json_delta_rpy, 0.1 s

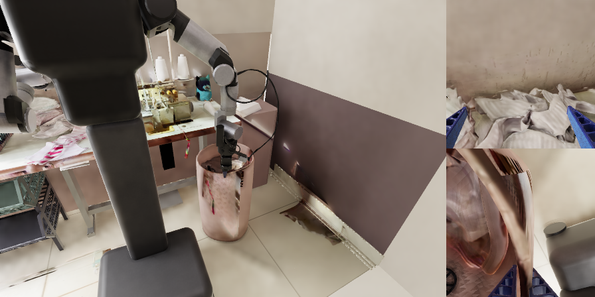R -14 -450 -205, 5 -6 -100, -93 37 -7, 12. L 442 215 229, 95 -15 -27, -15 -99 2, 103. Camera -855 -107 520, 79 -31 -52, -36 -93 0

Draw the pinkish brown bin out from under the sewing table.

{"right": {"position": {"x": -3.7, "y": 1.7, "z": 0.3}, "grip": 0.00}}
